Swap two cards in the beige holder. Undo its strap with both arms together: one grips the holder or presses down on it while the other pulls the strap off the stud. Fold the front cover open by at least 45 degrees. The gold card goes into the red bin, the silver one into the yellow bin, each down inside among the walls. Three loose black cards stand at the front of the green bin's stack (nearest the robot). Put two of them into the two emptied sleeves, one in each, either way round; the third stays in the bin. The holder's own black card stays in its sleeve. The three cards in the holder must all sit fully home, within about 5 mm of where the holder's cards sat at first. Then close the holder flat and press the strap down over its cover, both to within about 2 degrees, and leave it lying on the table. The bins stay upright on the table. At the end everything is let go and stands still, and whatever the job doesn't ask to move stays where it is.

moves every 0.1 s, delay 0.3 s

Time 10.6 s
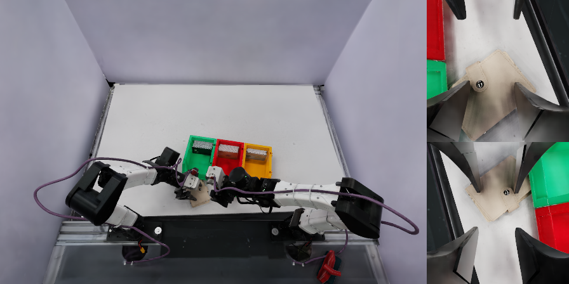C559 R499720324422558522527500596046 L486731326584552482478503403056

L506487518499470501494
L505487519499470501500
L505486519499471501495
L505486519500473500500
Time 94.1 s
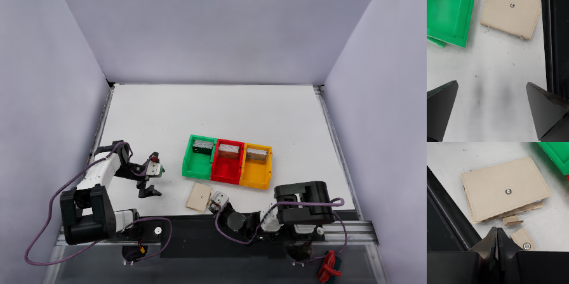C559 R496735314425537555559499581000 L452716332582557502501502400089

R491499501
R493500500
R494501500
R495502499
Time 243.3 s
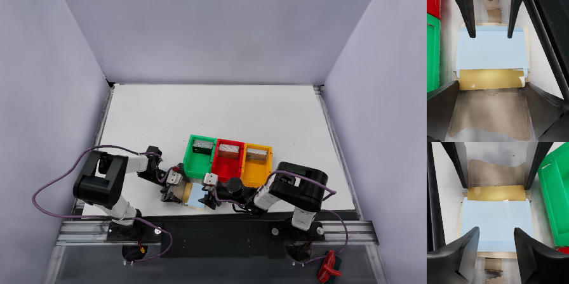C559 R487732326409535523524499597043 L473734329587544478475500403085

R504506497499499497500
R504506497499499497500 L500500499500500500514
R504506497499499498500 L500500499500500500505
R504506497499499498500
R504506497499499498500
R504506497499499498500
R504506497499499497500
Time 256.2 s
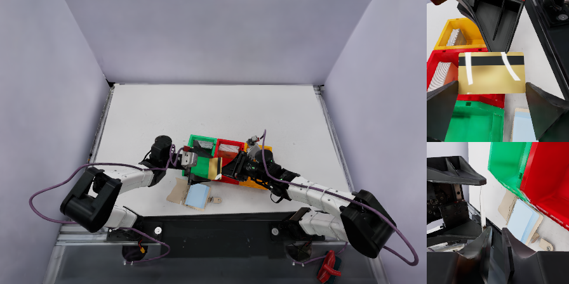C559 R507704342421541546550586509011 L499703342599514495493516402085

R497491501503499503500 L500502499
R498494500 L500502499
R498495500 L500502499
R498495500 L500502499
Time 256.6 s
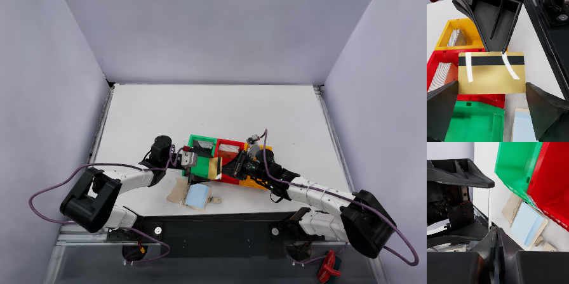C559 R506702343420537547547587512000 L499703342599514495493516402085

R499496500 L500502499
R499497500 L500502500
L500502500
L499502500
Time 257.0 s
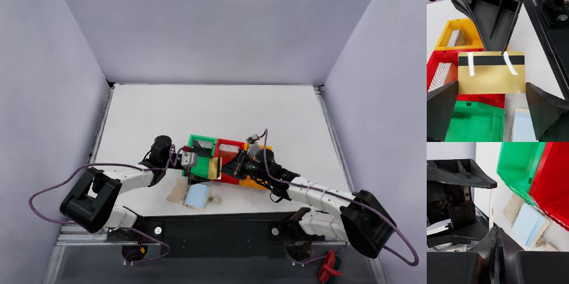C559 R506701343419536547546588513000 L499703341599514495493516402085

L500502500
R501502500 L500502500
R501502500
R501502500
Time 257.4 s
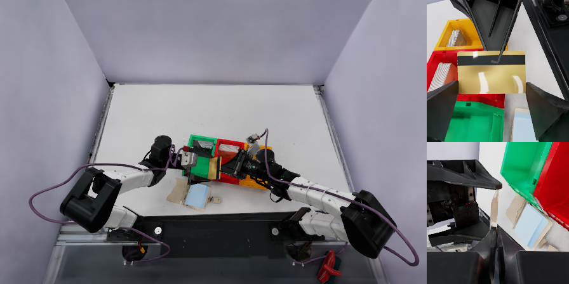C559 R505700343418534547545588514000 L499703341599514495492516402085

R501503500
R501502500
R501502500
R501502500
R501502500
R501502500
R501502500
R500502500
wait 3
L500499501500499500514
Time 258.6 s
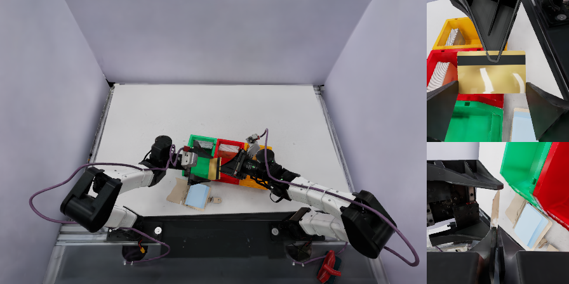C559 R505701343419535547545588514000 L499704341599514494492515402085

L500499501500499500505
hold
R501504499 L500498502
R502506498 L500497502
R502506498 L500497501
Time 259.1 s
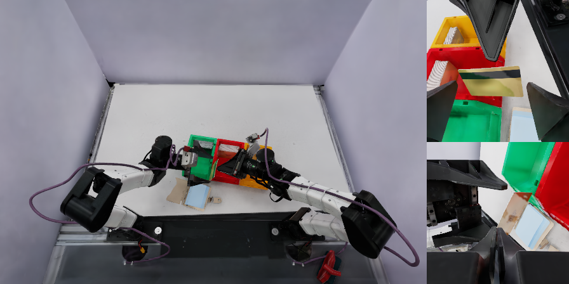C559 R505700343418534547545588514000 L499704341599515494492514401090

R502505498 L495498502
R502505498 L489500502
R502505498 L482501502
R502505498 L475501502
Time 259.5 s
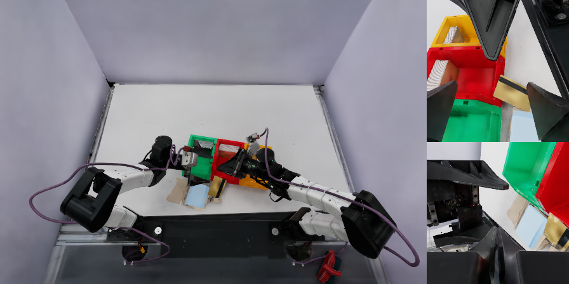C559 R505700343418534547545588514000 L499704341599515495492514401090

R507504495 L470496500502503499500
R513502492 L468493498503504498500
R517501493498501497500 L471491495502506498500
R519502496496501494500 L476490495502506498500
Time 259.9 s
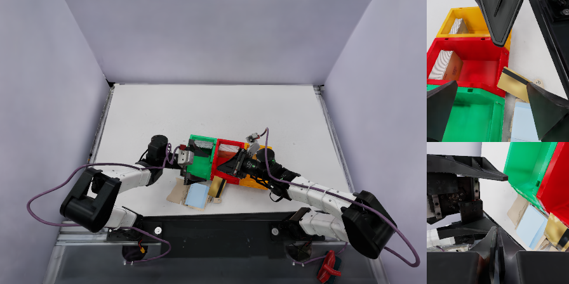C559 R505699343418533547544588515000 L494706344599516498496513401090

R516510504493503487500 L486489494502507498500
R514514512490504480500 L493489494503506497500
R510511519490505476500 L498490493502506497500
R512513524490507473500 L500489495503505496500
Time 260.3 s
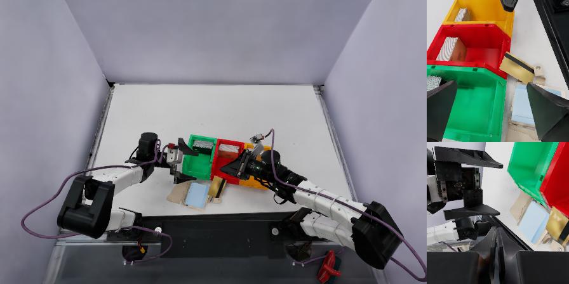C559 R509697341419535547546588514000 L484706345598517499497513401090

R516520525489509470500 L500488497503504496500
R519524524488510468500 L500486499504504496500
R521523524488510468500 L500488499503503497500
R521521522488509469500 L501490500503502498500
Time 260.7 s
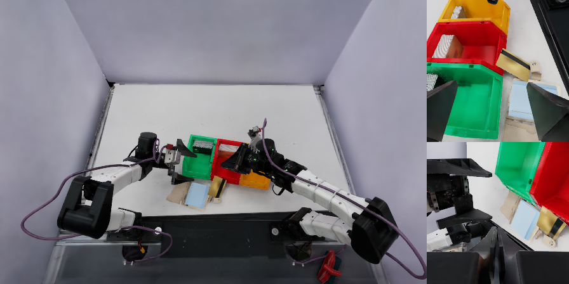C559 R508696346428552546561579506000 L483707343598517496494512401090

R521519515491507475500 L501496499
R521518512492507477500
R520517510493506479500
R518513512493506480500
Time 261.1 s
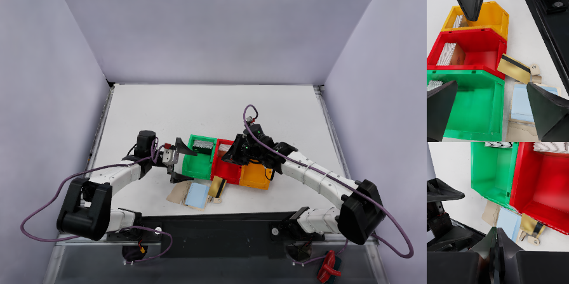C559 R510698354446571545578562495000 L484703343599515494492516402090

R516511512494505482500
R516511510494505483500
R516510509495505483500
R515510509495504483500
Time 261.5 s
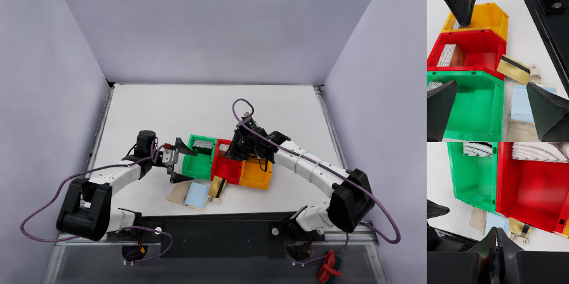C559 R512700356457580543585552489000 L484703343599515494492516402090

R515510507495504485500
R513509504496503488500
R513508500497502490500
R511506500498501492500
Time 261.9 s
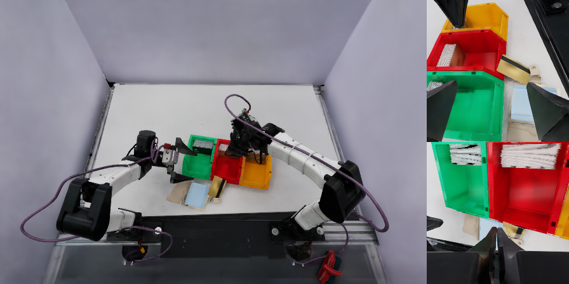C559 R513701360467585541589542484000 L484703343599515494492516402090

R509505501499501493500
R508504501499501494500
R507504501499501495500
R505504500499500496500
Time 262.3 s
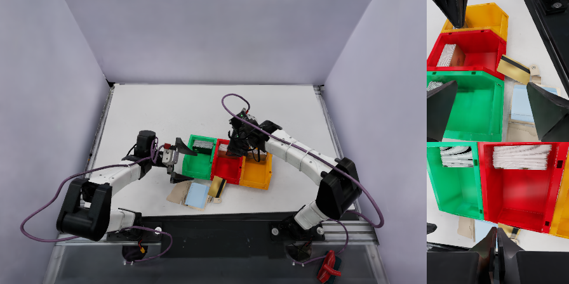C559 R514702360472587540591537482000 L484703343599515494492516402090

R503502500
hold
hold
hold
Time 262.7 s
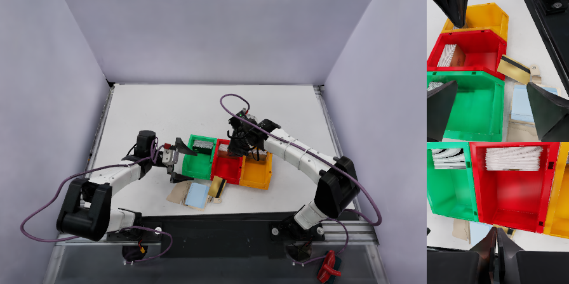C559 R516703360476589539593533482000 L484703343599514494492517402090

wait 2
R497500495 L494500500
R494501490 L489499500
R490504479 L480497500
R486506469 L473493501
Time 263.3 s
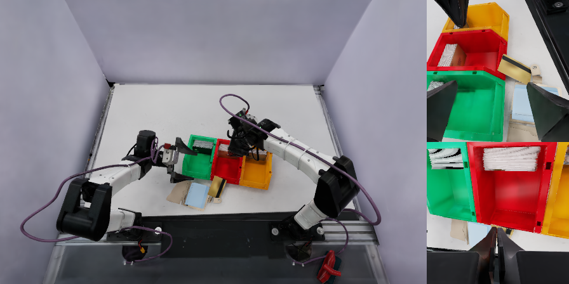C559 R516704360477589539593532482000 L484703344599515495492517402090

R485509461 L471492497499502498500
R485508458500504502500 L471493488497504497500
R488505466501505503500 L476492482497504495500
R489508470502506502507 L479486483497501496500
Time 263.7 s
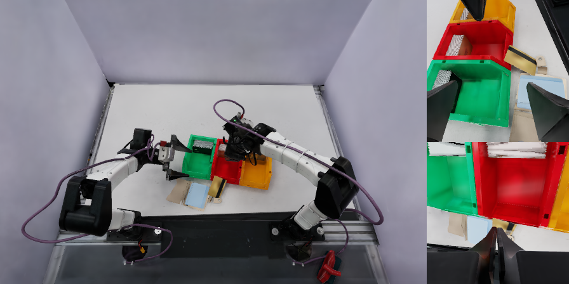C559 R512706352477590537594530486000 L476703349598519499495518402090

R494506483502507502507 L486482485499500495500
R498504492502506502506 L494481487500500495500
R501501500502506503500 L500485489499500495500
R502500502502505503500 L501487494499499496500
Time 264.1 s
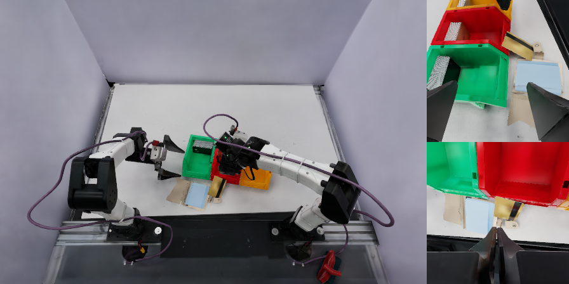C559 R507708341478590537595529486003 L469705347598520497493516402090

R502500501501504503500 L501487497499499496500
R502500500501503502500 L500488498499499496500
R502499500501502502500 L500488499499499496500
L500490500499498496500
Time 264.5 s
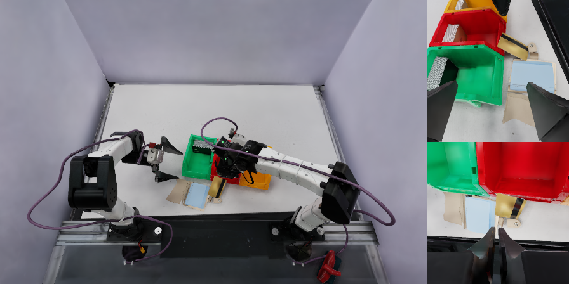C559 R507708341478590538594530483003 L469704344598520495492517402090

L501492500500499497500
L501495500
L501497500
hold
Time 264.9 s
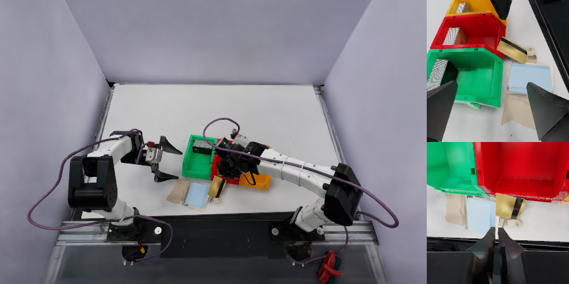C559 R507708340477589539593532482003 L469702344598517496493515401090

hold
hold
hold
hold
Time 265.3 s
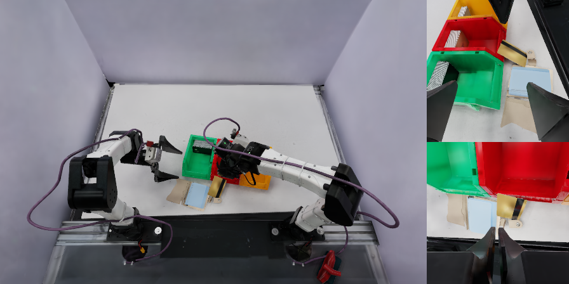C559 R507708341477589540593532482003 L469701344599516496494515401090

R499506497500500500540
R497511495500500500540
R493520490500500500540
R488524486500500500523
R486527485500500501514
R486527488
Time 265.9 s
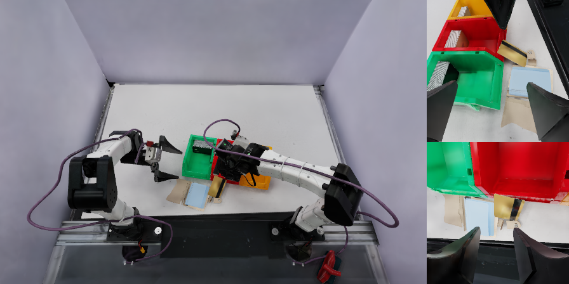C559 R508710340478589539593531482043 L469701344599516496494515401090

R490521494
R492516497501505496500
R493514498502508491500
R495515497502510487509
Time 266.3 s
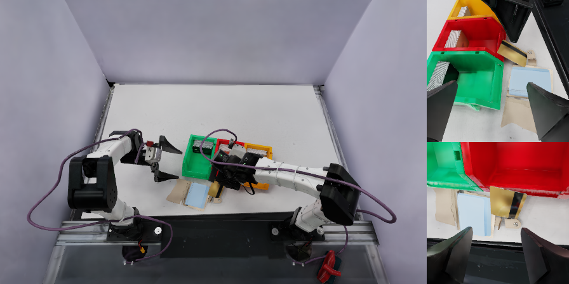C559 R506717335477589539593531482060 L469701344599516496494515401090

R497512498502511486509
R502509499502511487507
R506507499501510488500
R507508498501509488500
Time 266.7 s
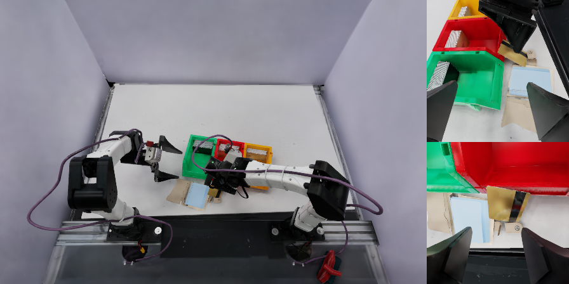C559 R503723333485590541594525478065 L469701344599516496494515401090

R506508498501509487500
R506509497501509487500
R506507497500507489500
R508504497500504491500
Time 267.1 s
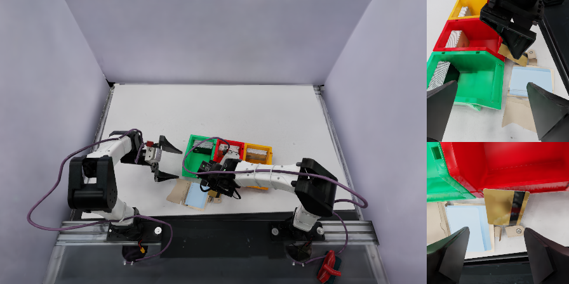C559 R502725334496590543593518470069 L469701344599516497494516401090

R507501498500502493500
R505500499500501495500
R503500499500501495500
R503501498500500495500
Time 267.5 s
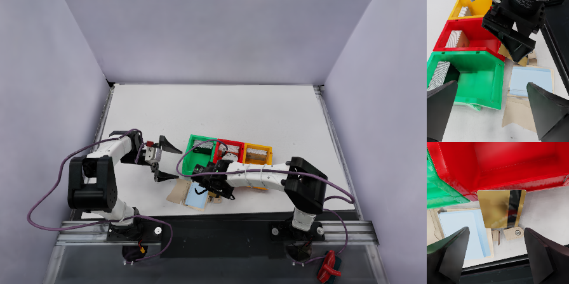C559 R503727333505590543592512464069 L469701344599516497494516401090

R503501498500500496500
R504501498500500497500
R503500499
hold
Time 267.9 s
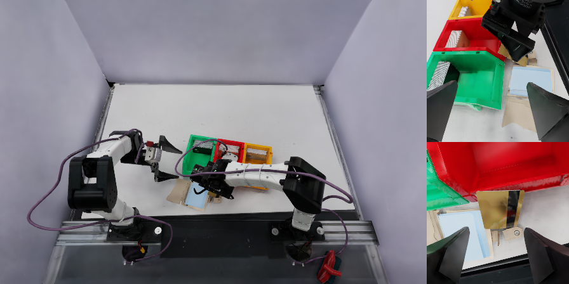C559 R503727333508590543593510463069 L469701344599516497494516401090

hold
hold
hold
R499504503
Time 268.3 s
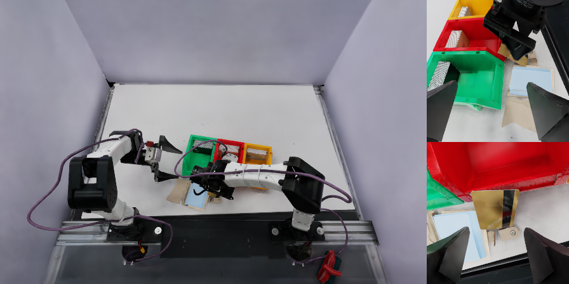C559 R504727333509590543593508463069 L469701344599516497494516401090

R500509505
R500512507
R500513509
R502512508
R503513507
R505513508
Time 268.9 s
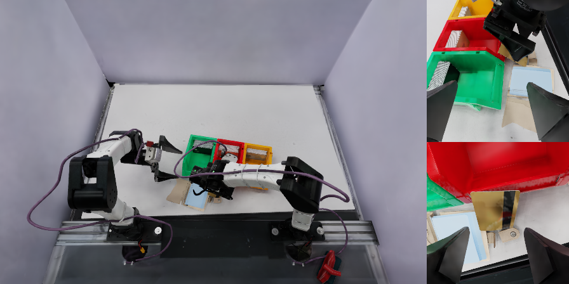C559 R504728333510590543593508463069 L469701344599516497494516401090

R505512507
R506513507
R505513507
R506512506
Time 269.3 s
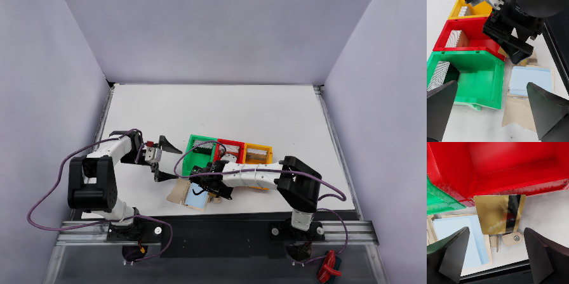C559 R503730334509590543593508463069 L469701344599516496494516401090

R506510505
R505507504
R505506503499499500495
R505506503499499499495
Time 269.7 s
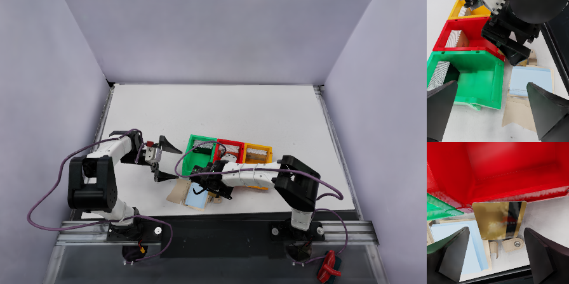C559 R503732335509590544593508463069 L469701344599516496494516401090

R504505502499499500494
R502503501499500500494
R500502499499500500494
R499500499499500501494
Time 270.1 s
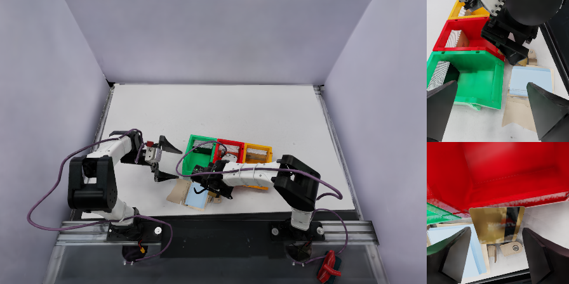C559 R504733336510590544593508464064 L469701344599516496494516401090

hold
hold
hold
hold
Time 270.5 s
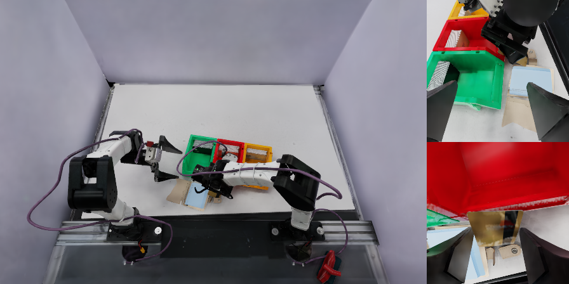C559 R505734336509589544593508464056 L469701344599516496494516401090

hold
R500500498499500500495
R500500499500500500495
R500500499500500500494
R500500499500500500494
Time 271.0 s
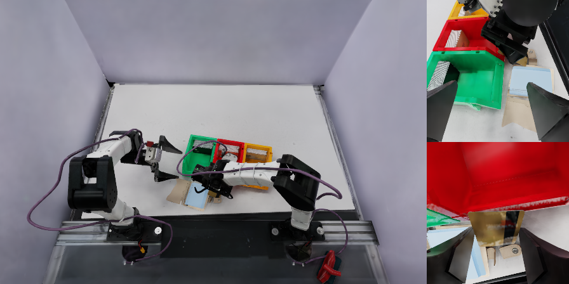C559 R505734336509590543593508464055 L469701344599516496494516401090

R500500500500500500495
R500500499500500500495
R500500500500500500507
hold
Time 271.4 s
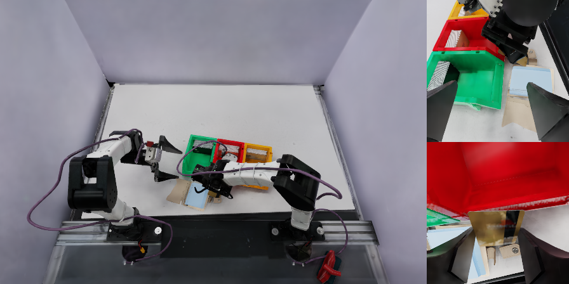C559 R505734336509590543593508464053 L469701344599516496494516401090

hold
hold
R501497501
R502494503
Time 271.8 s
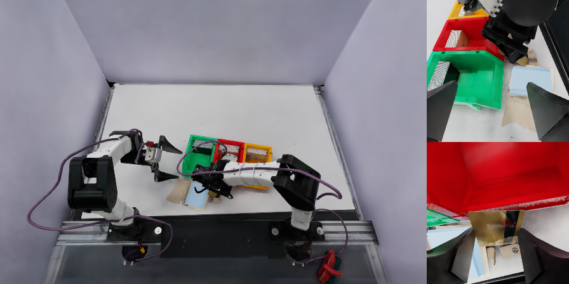C559 R505734336509590543593508464053 L469701344599516496494516401090

R503489504
R504485505
R507475506
R510465506
R511459509501499500500
R510456512501497501500
R511466524500493498500
R512476530499490496500
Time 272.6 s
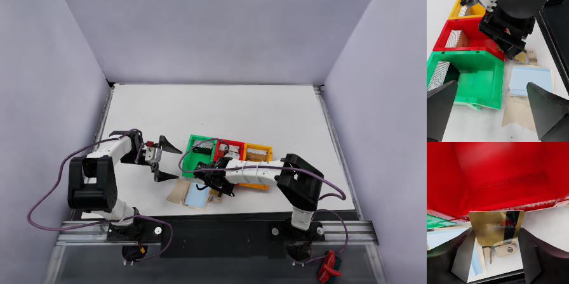C559 R507729337510590542593507463053 L469701344599516496494516401090

R509484527498489495500
R506489524498488495500
R503493519498488495500
R502496518498489495500
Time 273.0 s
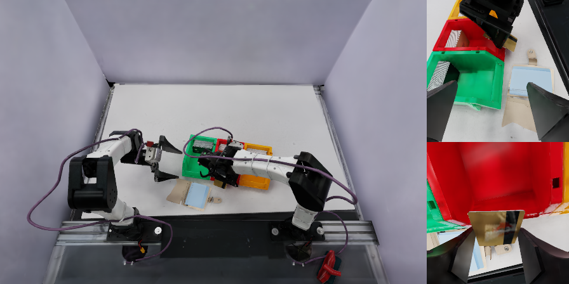C559 R511722346510590543594506467053 L469701344599516496494516401090

R501497517498491496500
R500496516499493498500
R498495514500494499500
R497494513500494499500
